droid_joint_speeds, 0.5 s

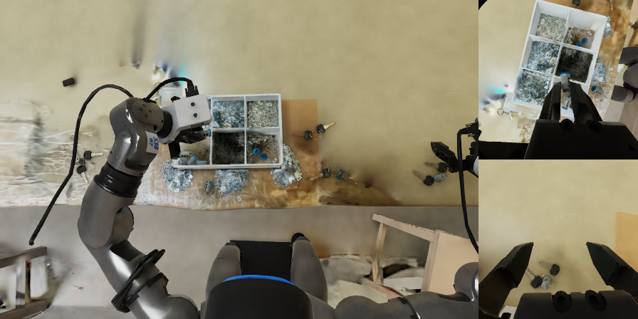R joints -62 -87 51 41 65 37 46, 327 -387 59, 63 12 -77, 19 -98 0, 80. L joints -95 62 -58 17 -21 49 -83, 336 126 94, 10 -47 -88, -97 -24 2, 13. Camera 150 6 701, 21 6 -97, 1 -100 -6

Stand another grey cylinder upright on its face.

[0.00, 0.00, 0.00, 0.00, 0.00, 0.00, 0.00, 0.02, -0.38, -0.39, -0.51, 0.31, 0.00, -0.49, -0.17, 1.00]
